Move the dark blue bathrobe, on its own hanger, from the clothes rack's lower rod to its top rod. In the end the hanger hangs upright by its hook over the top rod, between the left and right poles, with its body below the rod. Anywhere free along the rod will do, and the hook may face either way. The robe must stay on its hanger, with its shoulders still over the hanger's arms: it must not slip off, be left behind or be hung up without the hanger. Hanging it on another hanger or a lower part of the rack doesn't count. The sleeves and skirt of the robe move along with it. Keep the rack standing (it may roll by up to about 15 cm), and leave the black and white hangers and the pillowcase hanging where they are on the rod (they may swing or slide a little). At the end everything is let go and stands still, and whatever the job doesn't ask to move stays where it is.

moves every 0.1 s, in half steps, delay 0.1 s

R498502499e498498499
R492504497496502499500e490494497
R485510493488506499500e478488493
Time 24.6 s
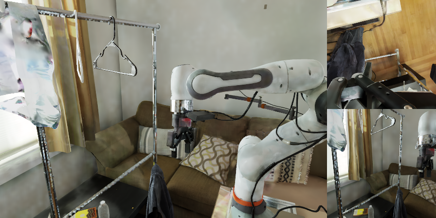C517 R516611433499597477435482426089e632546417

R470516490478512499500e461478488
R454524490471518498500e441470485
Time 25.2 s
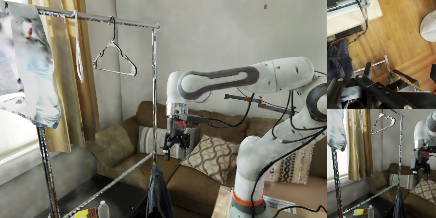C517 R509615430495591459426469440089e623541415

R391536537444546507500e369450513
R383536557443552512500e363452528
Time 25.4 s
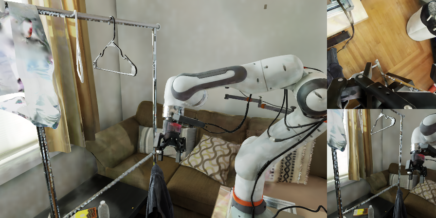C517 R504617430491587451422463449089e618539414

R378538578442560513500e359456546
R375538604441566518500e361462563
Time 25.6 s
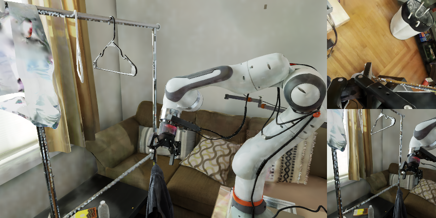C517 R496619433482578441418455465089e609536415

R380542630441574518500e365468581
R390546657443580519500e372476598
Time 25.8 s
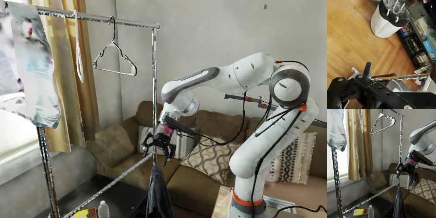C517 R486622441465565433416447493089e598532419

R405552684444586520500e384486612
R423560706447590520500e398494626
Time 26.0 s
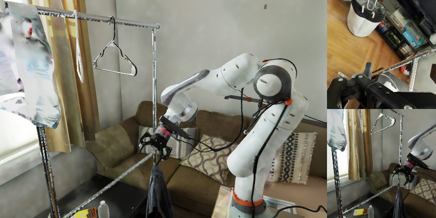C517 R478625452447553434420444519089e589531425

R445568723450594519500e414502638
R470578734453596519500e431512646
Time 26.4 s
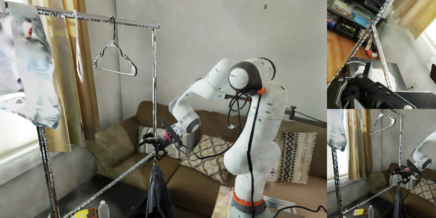C517 R471634484415532457447448567089e578530443

R552606729460594510500e479534645
R571610713461590508500e497540639
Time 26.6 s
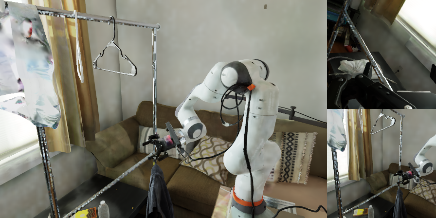C517 R472638497408526472462453580089e576531450

R584608696464588508500e513542634
R592608676467582507500e525546625
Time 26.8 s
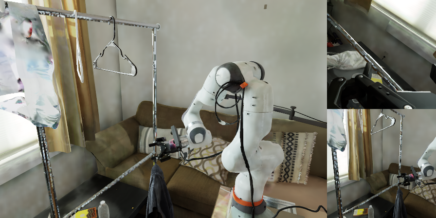C517 R477647513403523491483461590089e575534459

R595604649469574504500e530546612
R590598622472566504500e533544598
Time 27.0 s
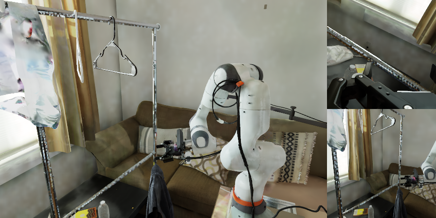C517 R485654526403522512505469595089e576536467

R580588599476556502500e535542582
R568574579479546501500e532536567
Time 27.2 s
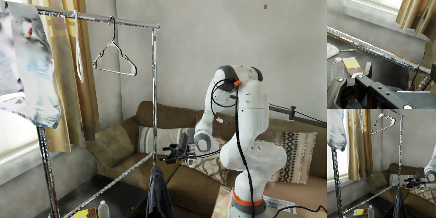C517 R495663537407523530525479594089e579540475

R554558561484536501500e527530553
R534540544490526500500e521522539
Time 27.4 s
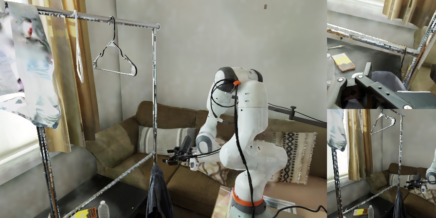C517 R500669542411525539536484592089e581542480

R517524531493516500500e515514524
R504512521497508500500
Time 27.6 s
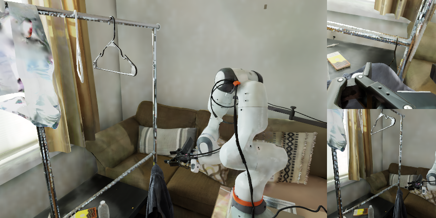C517 R503671544414526544542487590089e582543482

R499506517
R501502516
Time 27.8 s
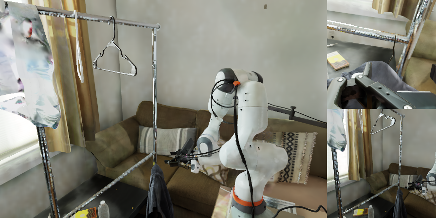C517 R503672545414526544543487590089e583544483

R501502516
R502504514
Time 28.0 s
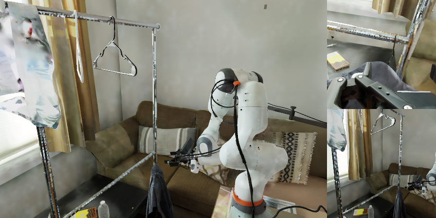C517 R503672545414526544543488590089e583544483

R500504513
R501504508
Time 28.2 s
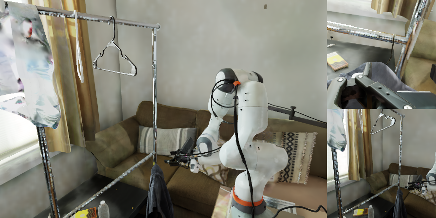C517 R503672546414526545543488589089e583544483

R501504506
hold
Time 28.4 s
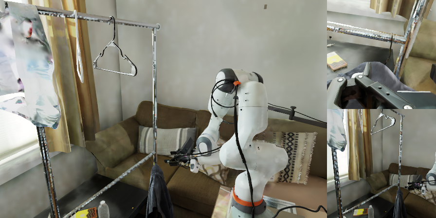C517 R503672546415526546544488589089e583544484

hold
hold
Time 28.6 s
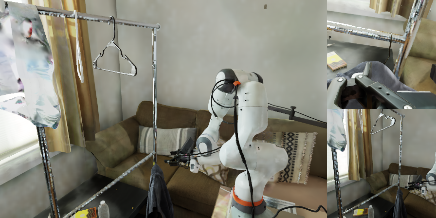C517 R504673547415526546544487589089e584545484

hold
hold
R478504506500500497460
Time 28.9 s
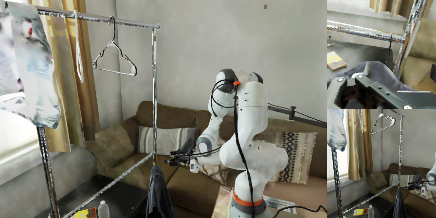C517 R503673547415526546544487589089e584545484

R456512512500502497460
R435518519500502500460
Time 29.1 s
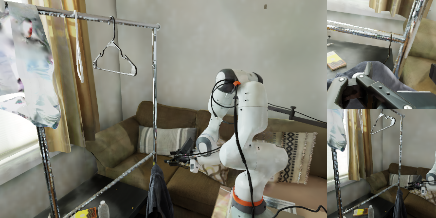C517 R503673547415526546545487589082e583545485

R424524520500500500460
R439524517500498500462
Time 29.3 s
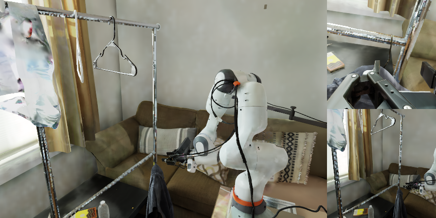C517 R500673548416526547545487588066e583546485

R448524518498498499473
R458522518498500499483
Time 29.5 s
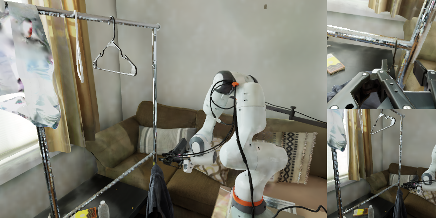C517 R494674550416526547545487588040e581548488

R463518519500500500493
R470514513
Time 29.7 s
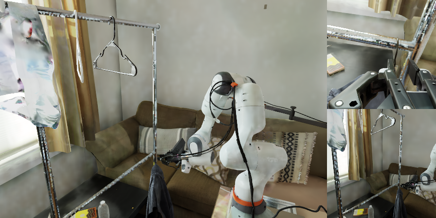C517 R492675551416526547545487588028e580549490

R474514511
R477512510
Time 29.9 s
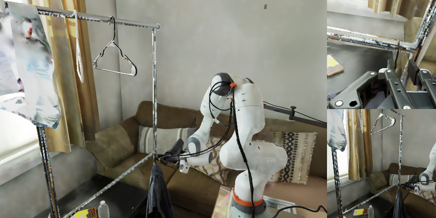C517 R490676552416526547546487588028e580551492

R477510510
R476510509
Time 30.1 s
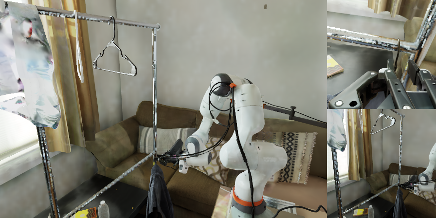C517 R489677553416525547546487588028e579552493

R474510508
R475510506
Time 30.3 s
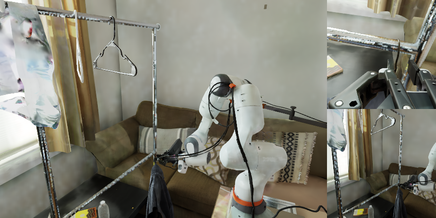C517 R487677554416525547546487588028e579553494

R481508505
R486506502
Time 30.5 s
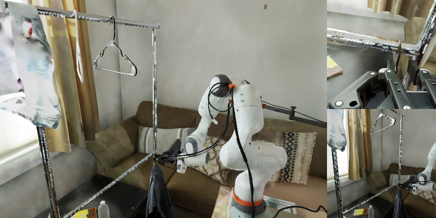C517 R486678555416525547546488588028e578554494

R490506500
R493504500
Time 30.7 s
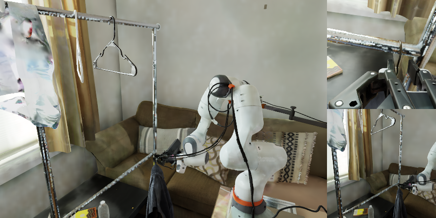C517 R485678555416525547546488588028e578554495

R494504498
R494502498
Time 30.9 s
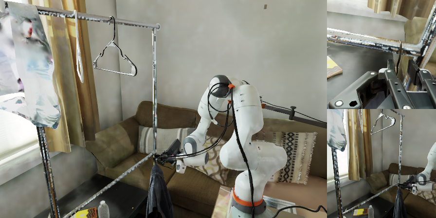C517 R485678555416525547546488588028e578554495

R494502498
R497502500
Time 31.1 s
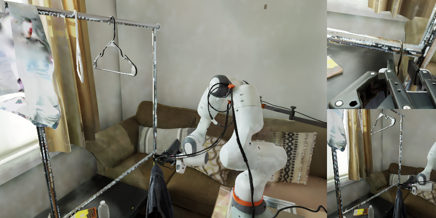C517 R485678555416526547545487588028e578554495

hold
R503502502
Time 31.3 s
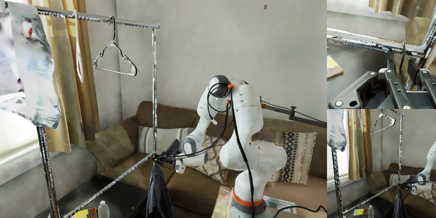C517 R484678555415526547545487588028e577554495

hold
hold
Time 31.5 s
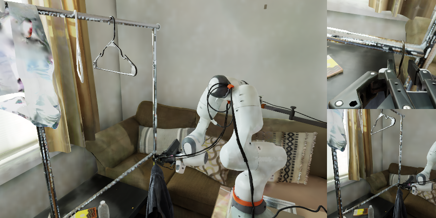C517 R484679555416526547545487588028e577554495

hold
hold
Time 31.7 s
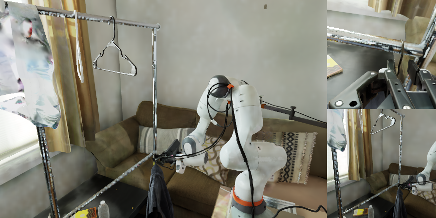C517 R485679555416526547545487588028e577554495

hold
R498498499500500500471
R498498499500500500471
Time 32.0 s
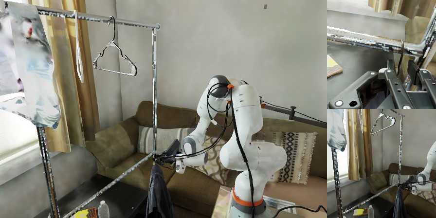C517 R485679555416526547545487588027e577554495

R498498499500500500474
R500498500500500500484
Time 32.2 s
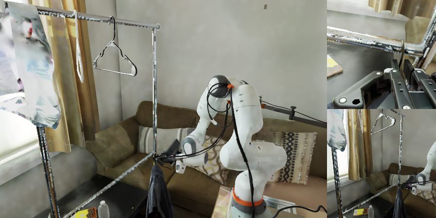C517 R484679555416526547545487588011e577554495

R500498500500500500494
R500498500500500500494
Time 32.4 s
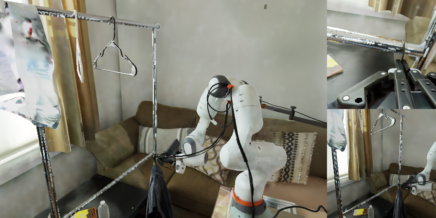C517 R484679555416526547545487588005e577554495

R500498500500500500494
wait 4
R504488498
R508478496
R509456494
R512434494
R530410480
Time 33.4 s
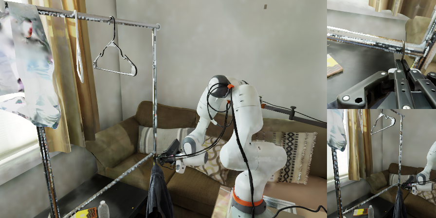C517 R485679555416527547545486588005e577554494

R546386470
R566372457
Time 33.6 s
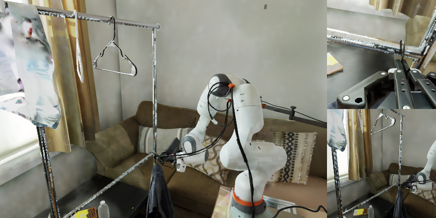C517 R485677554416528546544486589005e577552492

R580366445
R582356439
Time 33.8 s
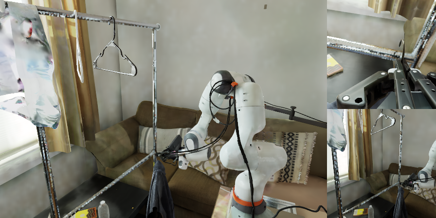C517 R490670552417528547545486588006e578546484

R559380447501498506494
R553372447501496506494
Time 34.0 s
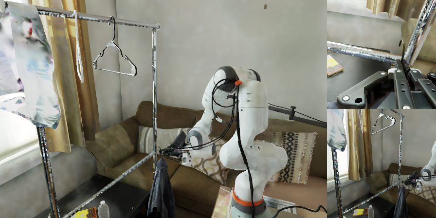C517 R494665551417529548546486588006e579541478

R538352454504494505494
R533328460506494505494
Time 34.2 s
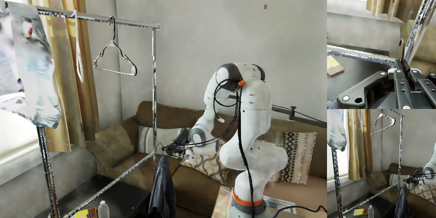C517 R498657547417529548546486588006e578535465

R523352470506494505494
R518342473509496502494
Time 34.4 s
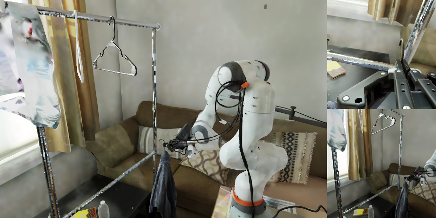C517 R500651546417529548545485588006e577533457

R515336471507494500494
R509324472507494500494
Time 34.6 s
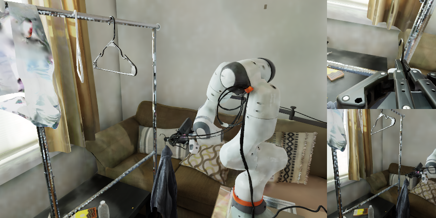C517 R502639545417528548545482588006e576531442

R507356475504496501494
R505348476506496502494
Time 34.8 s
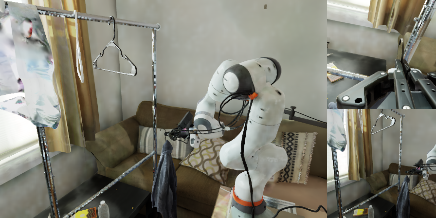C517 R502630544417528547543480588006e575531430

R505342476504500501494
R505326481504504501494
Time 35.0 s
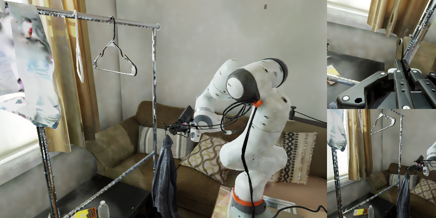C517 R502621543417528547542478588006e575532420

R504358485503504502494
R499346489505508504494
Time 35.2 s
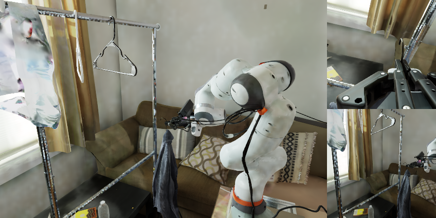C517 R502612542417529548543477587006e576534412

R498336493505512504494
R496320499505516504494
